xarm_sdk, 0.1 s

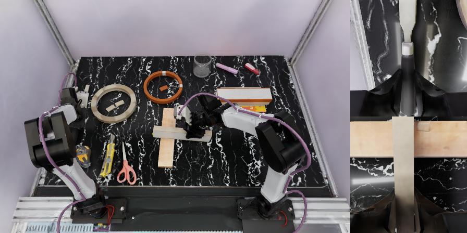R 292 -25 51, 2 71 -70, 100 -4 -1, 22. L 349 463 23, 42 30 -86, 1 -95 -32, 20. Camera -174 7 949, 52 2 -85, 1 -100 -2
right.set_servo_cartesian([291.8, -24.9, 51.5, -179.4, -45.7, 87.2])
right.set_gripper_position(215)
left.set_servo_cartesian([348.8, 462.6, 22.9, -159.4, -23.4, -7.9])
left.set_gripper_position(191)

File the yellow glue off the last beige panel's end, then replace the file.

right.set_servo_cartesian([292.0, -24.7, 51.3, -179.4, -45.7, 87.2])
right.set_gripper_position(0)
left.set_servo_cartesian([354.5, 455.2, 96.4, -160.4, -26.2, -7.9])
left.set_gripper_position(0)
